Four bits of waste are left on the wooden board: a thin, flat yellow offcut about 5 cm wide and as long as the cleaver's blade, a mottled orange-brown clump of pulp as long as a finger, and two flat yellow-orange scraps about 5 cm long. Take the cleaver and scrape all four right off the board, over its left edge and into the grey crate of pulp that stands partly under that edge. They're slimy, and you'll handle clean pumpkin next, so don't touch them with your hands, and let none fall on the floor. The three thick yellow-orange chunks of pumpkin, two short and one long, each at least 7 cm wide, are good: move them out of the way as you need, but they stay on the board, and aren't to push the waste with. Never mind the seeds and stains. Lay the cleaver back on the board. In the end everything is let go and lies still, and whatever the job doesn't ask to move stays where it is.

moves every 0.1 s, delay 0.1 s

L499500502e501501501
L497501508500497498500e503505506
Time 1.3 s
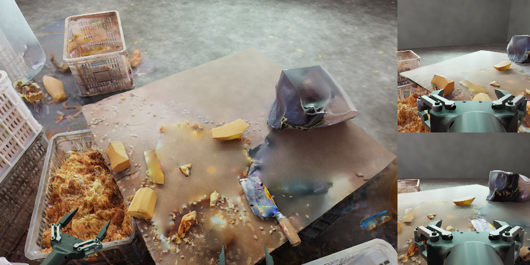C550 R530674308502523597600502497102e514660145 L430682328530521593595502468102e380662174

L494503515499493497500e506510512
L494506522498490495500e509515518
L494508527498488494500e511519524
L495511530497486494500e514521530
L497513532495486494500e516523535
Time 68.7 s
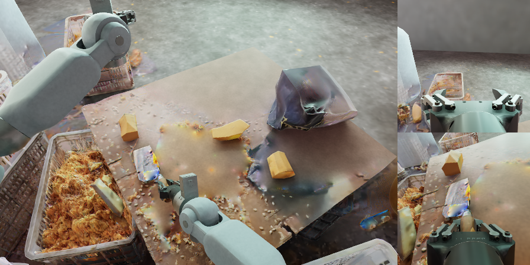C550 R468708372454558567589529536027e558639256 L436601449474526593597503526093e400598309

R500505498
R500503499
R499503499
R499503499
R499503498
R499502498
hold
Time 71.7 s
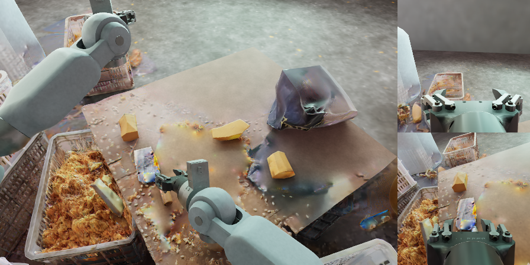C550 R475675362454558567589530535055e573626249 L436601449474526593597503526093e400598309

hold
hold
hold
hold
hold
hold
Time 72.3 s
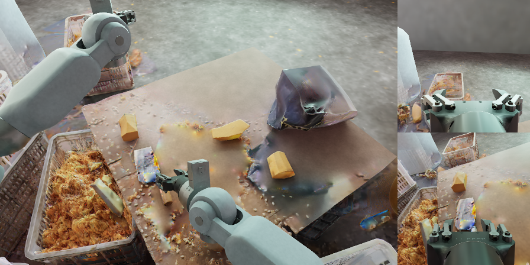C550 R475675362454558567589530535055e573626249 L436601449474526593597503526093e400598309

hold
hold
hold
hold
hold
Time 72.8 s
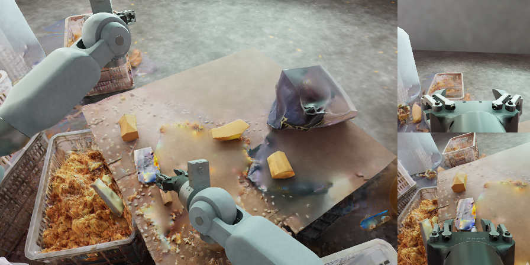C550 R475675362454558567589530535055e573626249 L436601449474526593597503526093e400598309

hold
hold
hold
hold
hold
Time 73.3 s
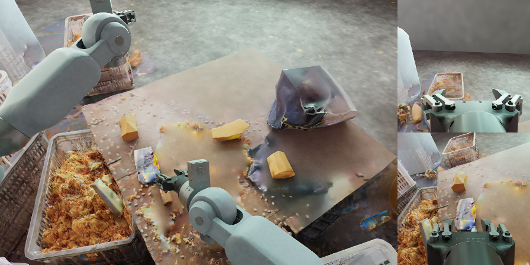C550 R475675362454558567589530535055e573626249 L436601449474526593597503526093e400598309

done
